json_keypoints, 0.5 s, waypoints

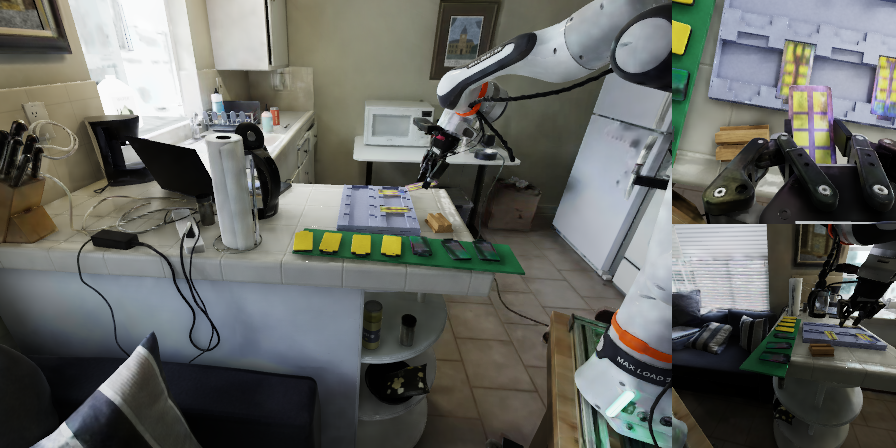R 553 -272 107, 28 23 -93, 62 -78 0, 48. Camera 225 698 460, 50 -74 -45, -83 -56 1
{"arm": {"points": [518.8, -298.9, 219.0, 531.6, -245.2, 107.2, 573.9, -298.2, 107.1]}}

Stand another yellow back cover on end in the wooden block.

{"arm": {"points": [516.0, -241.8, 247.6, 485.9, -238.4, 130.6, 504.1, -259.1, 128.6]}}
